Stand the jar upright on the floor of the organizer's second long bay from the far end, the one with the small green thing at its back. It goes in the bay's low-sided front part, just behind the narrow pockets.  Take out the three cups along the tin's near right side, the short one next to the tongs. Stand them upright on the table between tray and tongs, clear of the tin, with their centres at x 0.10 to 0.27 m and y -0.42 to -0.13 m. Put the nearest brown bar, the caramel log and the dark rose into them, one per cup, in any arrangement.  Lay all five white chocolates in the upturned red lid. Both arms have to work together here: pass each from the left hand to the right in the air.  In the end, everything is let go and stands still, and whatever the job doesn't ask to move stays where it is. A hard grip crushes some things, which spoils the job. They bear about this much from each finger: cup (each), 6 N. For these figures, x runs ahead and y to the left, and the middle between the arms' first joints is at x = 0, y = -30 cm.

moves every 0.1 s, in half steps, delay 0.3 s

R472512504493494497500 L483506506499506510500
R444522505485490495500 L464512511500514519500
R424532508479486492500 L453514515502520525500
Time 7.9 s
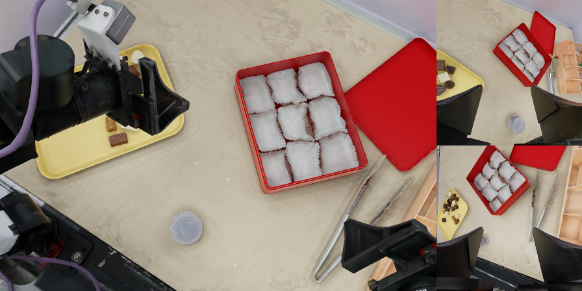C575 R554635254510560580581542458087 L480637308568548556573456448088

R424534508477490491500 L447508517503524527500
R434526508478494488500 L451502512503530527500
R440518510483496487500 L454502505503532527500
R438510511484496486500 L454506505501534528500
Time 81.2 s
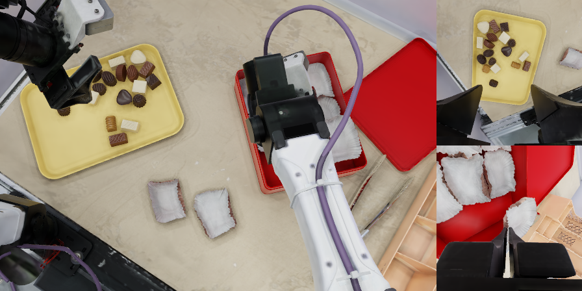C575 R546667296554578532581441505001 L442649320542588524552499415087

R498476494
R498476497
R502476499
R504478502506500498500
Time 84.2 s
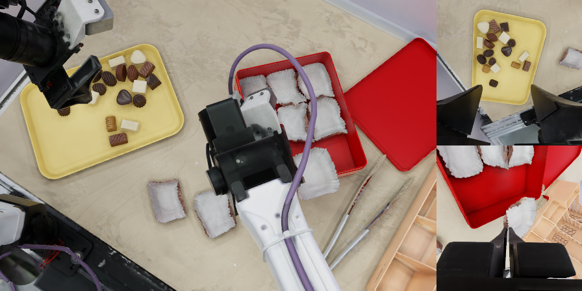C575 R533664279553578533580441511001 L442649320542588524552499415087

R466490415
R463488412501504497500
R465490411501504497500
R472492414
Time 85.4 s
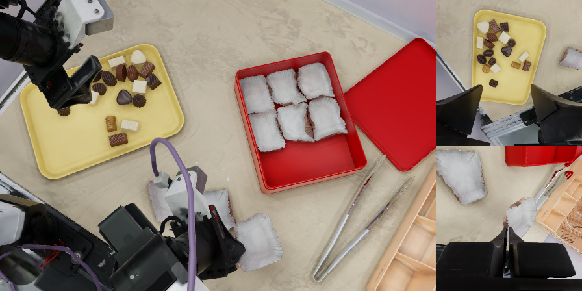C575 R508665250550578539580442514001 L442649320542588524552499415087

R509566480499508498500
R506564487
R504562488
R506556487
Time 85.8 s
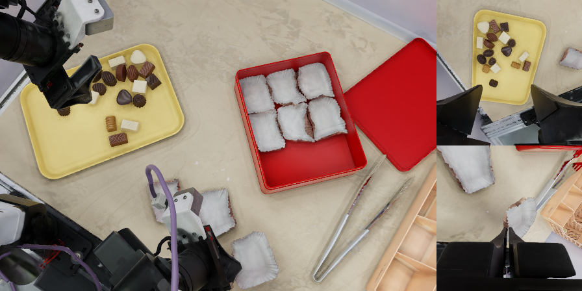C575 R507671244552577538579440514001 L442649320542588524552499415087

R508548486
R509536485
R511532484
R511532484497502495500
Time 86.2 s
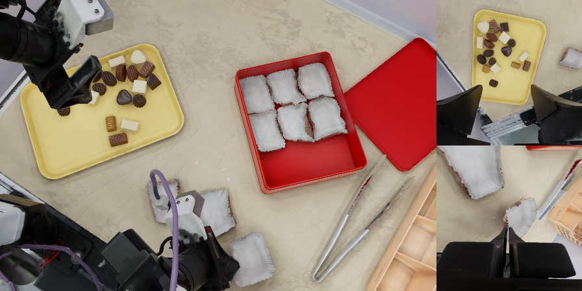C575 R507679245551577538580441513001 L442649320542588524552499415087

R513534483494502494500
R513536480494502494500
R514534481494502494500
R513528480494502494500
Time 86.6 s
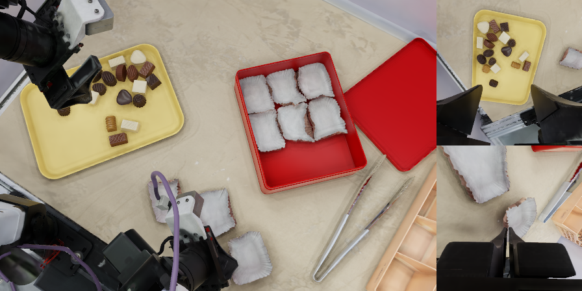C575 R506682245550577539580442512001 L442649320542588524552499415087

R513522480494502494500
R514518481493502493500
R515516479493502493500
R515516479493502493500
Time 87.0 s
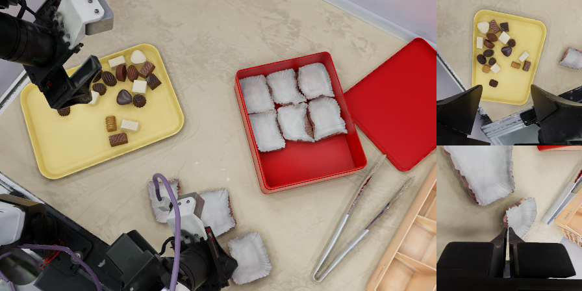C575 R506684245550577539580442512001 L442649320542588524552499415087

R515514479493502493500
R514512481494502494500
R510506486495502496500
R506502491
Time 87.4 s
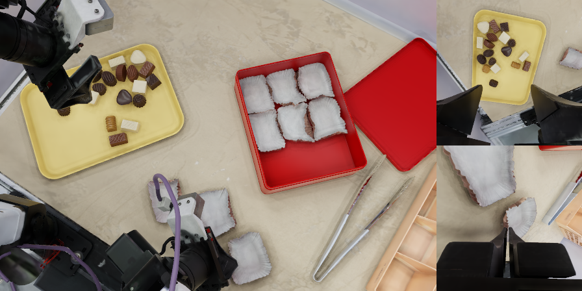C575 R507685245551577539580441512001 L442649320542588524552499415087

R501500494
R502500496
R502500496
hold
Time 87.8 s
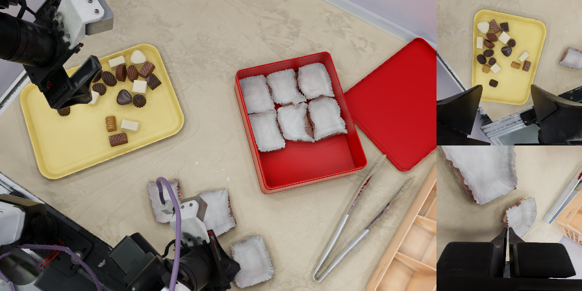C575 R508687243552577538579440512001 L442649320542588524552499415087

hold
hold
hold
hold
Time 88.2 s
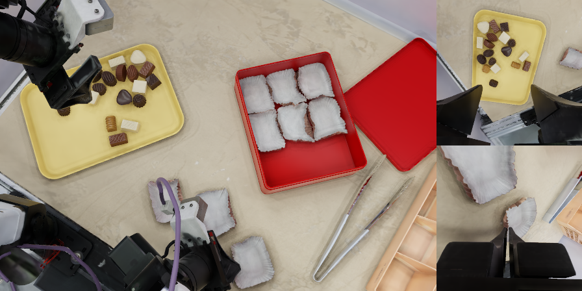C575 R508686243552577537579440512001 L442649320542588524552499415087

R499500498500500500512 L502508499500484496460
R499500498500500500512 L504514500501468490460
R489486497500500500509 L506520498501454487461
R477470498 L507518503503446486487
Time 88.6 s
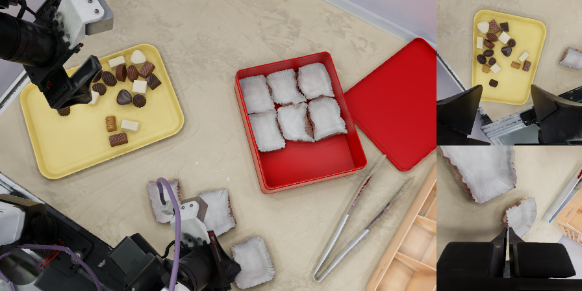C575 R508686243552577537579440512003 L442649320542588524552499415082

R468452499 L509514511506442487491
R462436503 L511516514506440487500
R475418502 L511516514506440487500
R490408499 L507514515506440487500
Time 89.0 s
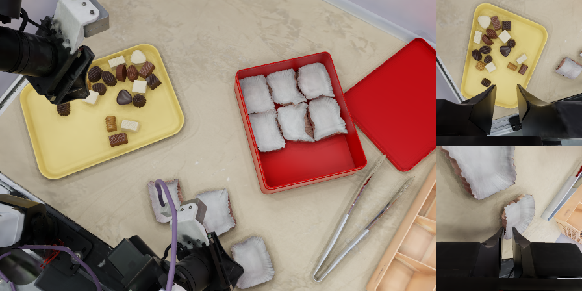C575 R507685242553576537578439513013 L442653318540586530567495426037

R502416499 L506508517507450489500
R519412507504502507500 L505508518507450489500
R534406516510502515500 L506510517507448489500
R533416519511502517500 L504508514506456491500
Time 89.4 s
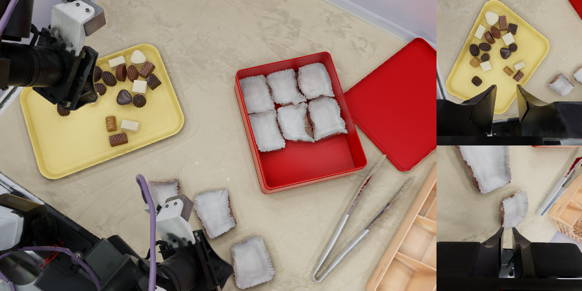C575 R503676243553576537578439513013 L443656317536585540583491445037

R549426533516502521500 L504506514506458491500
R561444537516500521500 L503504517508458490500
R566456541515498524500 L502508515506460491500
R568456552520498528500 L503510512506460491500
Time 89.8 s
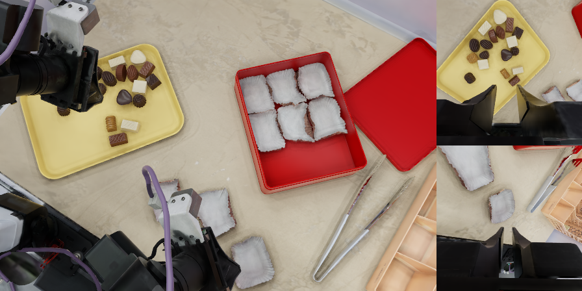C575 R506666244550577538581442510013 L444658317530584546592488462037

R561456559525496532500 L501508513507460493500
R560458561525494532500 L501510513507462493500
R559458564526492531500 L501508513507464493500
R557456568527492532500 L500508514507464493500
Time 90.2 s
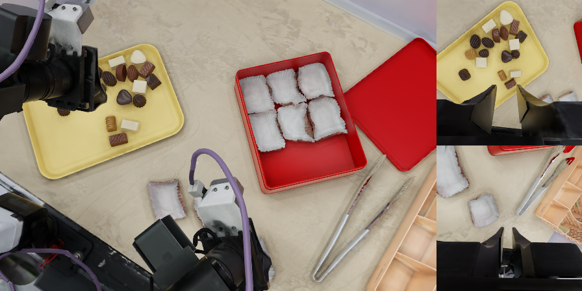C575 R519660247545580540586449504013 L445660317525583550596485477037

R555456569529492531500 L500508514507466496500
R555454569529490531500 L500518512505462497500
R556452571532490532500 L500526512501460497500
R556450571532488532500 L499536510499456498500
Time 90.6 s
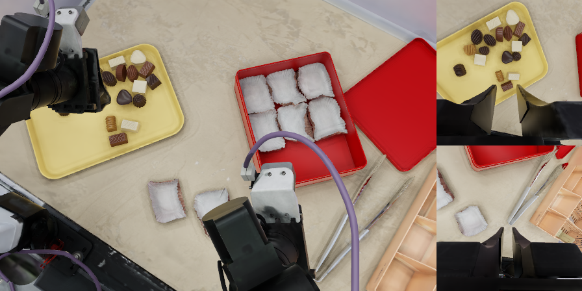C575 R531656253536582545592461498013 L445663317520583553598483491037

R558448572534488531500 L495550510493464504500
R556444574535488530500 L494558509488474510500
R550442572536488527500 L491560508487482513500
R532442565534488521500 L493544507490488511500
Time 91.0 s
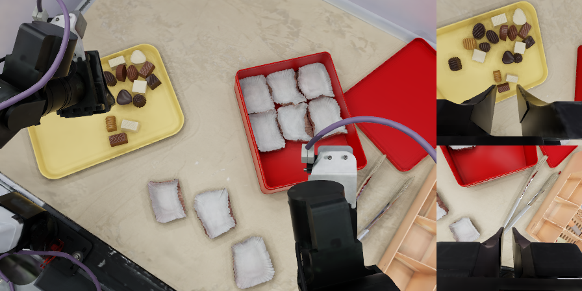C575 R543653259526583550596475493013 L446666317513584553598482506037

R524438565534486516500 L494524509500490507500
R520434565535488514500 L496508509505492504500
R526434564534490512500 L496504509505494504500
R528440560532492510500 L495504508505494504500
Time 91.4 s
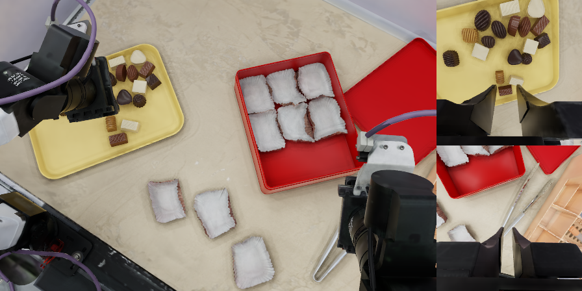C575 R553652263516583553599487490013 L446675317505589545598487514037

R524446556529492508500 L495504508505496504500
R517448553528492506500 L494504506505496504500
R517446553528492503500 L496504505
R518444550528492503500 L497502502
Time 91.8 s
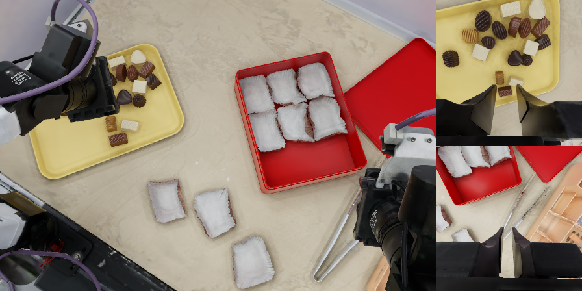C575 R557649266510581558599495490013 L446675317504589546598487516037

R521444548527494502500
R521444548527494502500
R517448546526494500500
R511452543525494498500
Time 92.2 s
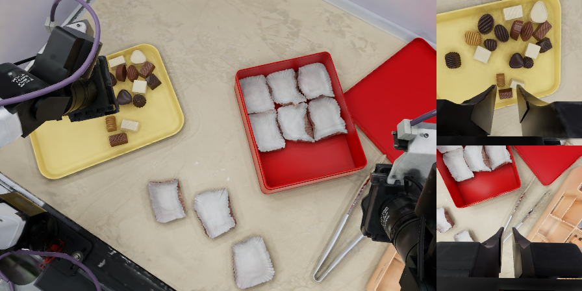C575 R558648268507580559599499490013 L445675318502588548598489517037

R509452541524494497500
R508452540526494496500
R508452540526494496500
R508452540526494496500
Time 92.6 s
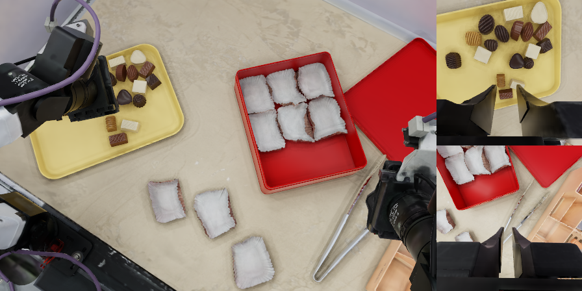C575 R560648269505580560599501490013 L445675318502588548598489517037

R508454535521496496500
R508462528517496497500
R503476517512498497500
R502492506
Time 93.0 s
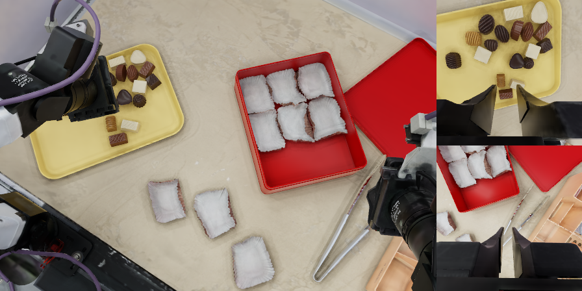C575 R560646271505577564600501491013 L445675318502588548598489517037

hold
R498506494
R497506492
R499506491
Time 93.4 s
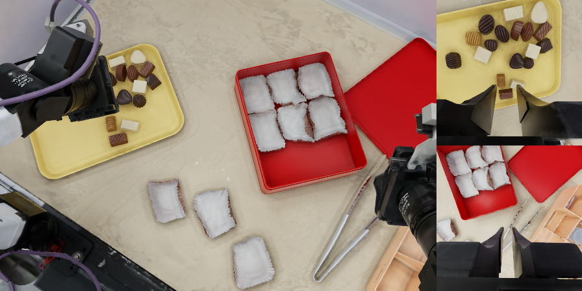C575 R561641275505572570600500493013 L445675318502588548598489517037

R497508492
R497508492
R498508494
R500506496
hold
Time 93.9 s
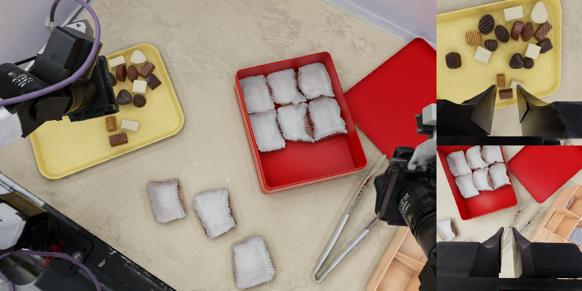C575 R561641275505572570600500493013 L445675318502588548598489517037

hold
hold
hold
L500520496490498504500
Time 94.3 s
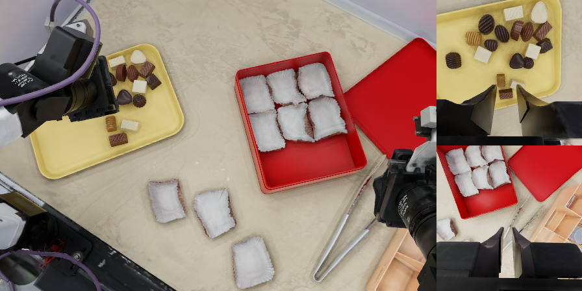C575 R561642274505572569600500493013 L445675318502588548598489517037

L497538492484498508500
L497538492484498508500
L497536492485498507500
L498528494489498505500
L496528493487498506500
L496530493487498506500
L497522495492498505500
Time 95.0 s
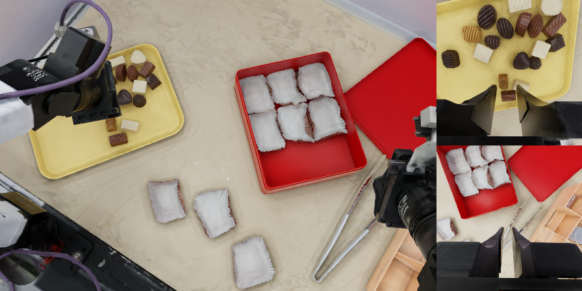C575 R561642274505572569600500493013 L444680317498591541598494518037

L497518495493498504500
L497518495493498504500
L497518495493496504500
L497520495492496505500
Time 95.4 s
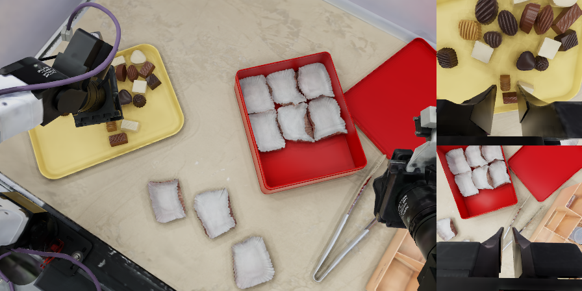C575 R561642274505572569600500493013 L444684316495593536598498518037

L496520493492496505500
L497516495493498504500
L498510497
L499506498
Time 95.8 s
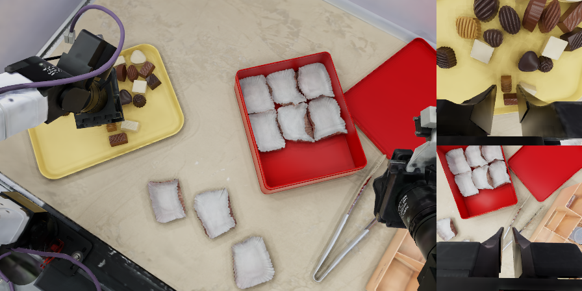C575 R561642274505572569600500493013 L443686315494594533598500518037

L499504498
L499504498
L499504498
L499504498
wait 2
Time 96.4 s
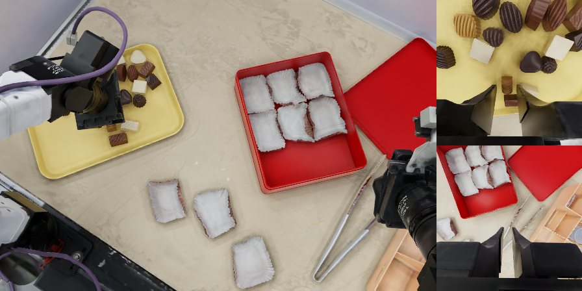C575 R561642274505572569600500493013 L443688314493595532598502518037

hold
hold
L498500501500500500478
L498500501500500500478
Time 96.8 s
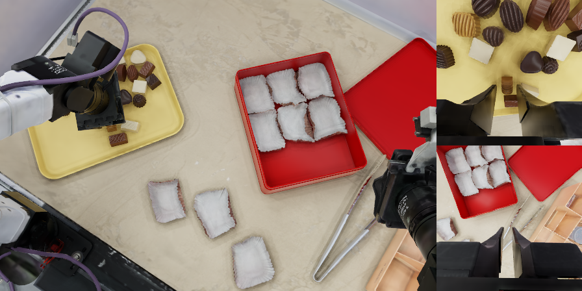C575 R561642274505572569600500493013 L443688314492595531598502518037

L498500501500500500485
hold
hold
hold
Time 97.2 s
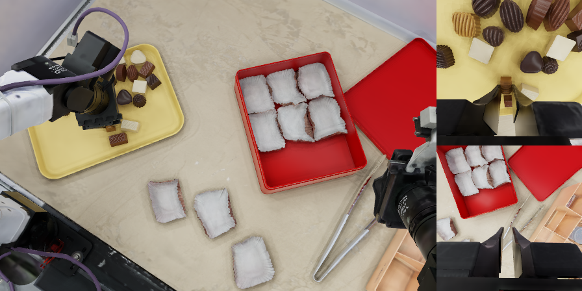C575 R561642274505572569600500493013 L443688314492595531598502519019

L498468501500500500506
L500438500
L503408501
L507388503503504498500
L510398489503512498500
L512420471500522500500
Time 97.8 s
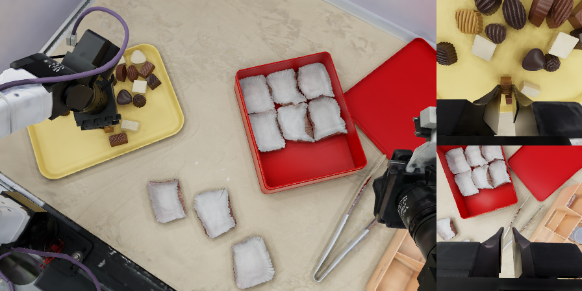C575 R561642274505572569600500493013 L443686314491595529598503519019

L517448456497532502500
L523460455497540502500
L531470455498548501500
L538474455501554497500
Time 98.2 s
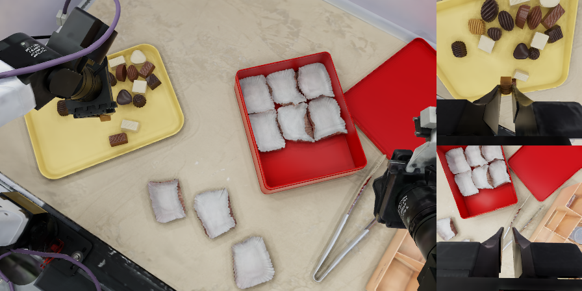C575 R561642274505572569600500493013 L445673314494594532599501515019

L543476452502558496500
L542482450502558496500
L540488447501560497500
L536496444497560499500
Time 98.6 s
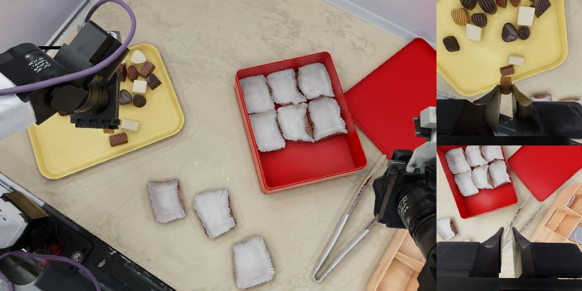C575 R561642274505572569600500493013 L450670307499595532600503493019

L536498444497560499500
L537496446499560498500
L539496445499560498500
L540494447501560497500
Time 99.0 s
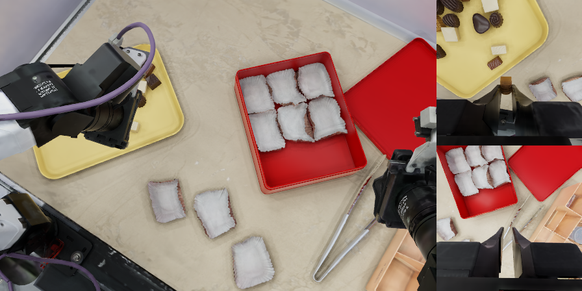C575 R561642274505572569600500493013 L457668300509595531594502466019

L541494448500560496500
L541494448500560496500
L542494450501560494500
L546494450501560494500
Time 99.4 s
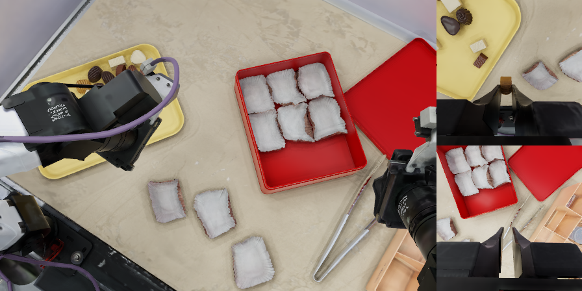C575 R561642274505572569600500493013 L462669292516595527581503441019

L549494450500560493500
L550494452500560493500
L542494469500544493500
L541492472499542491500
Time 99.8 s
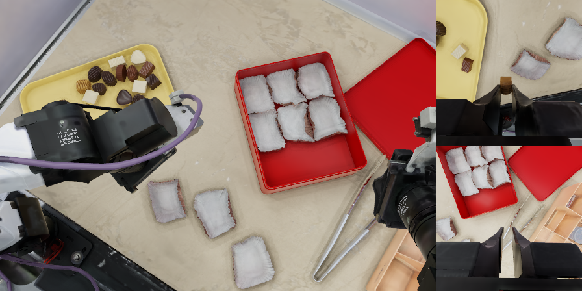C575 R561642274505572569600500493013 L467669283522595521561503421019

L543492475501538490500
L543490478500534488500
L539498483500526488500
L532502491500518488500
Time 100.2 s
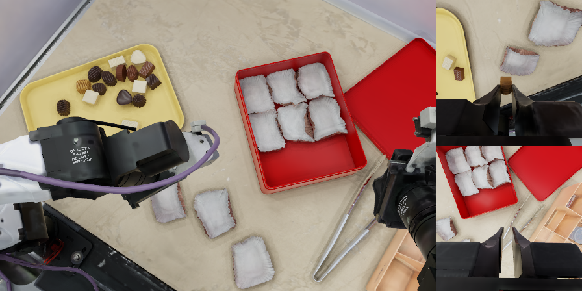C575 R561642274505572569600500493013 L470670278524596515543503410019

L529506494500514488500
L524512492499514491500
L518516491498512494500
L518518491498512494500
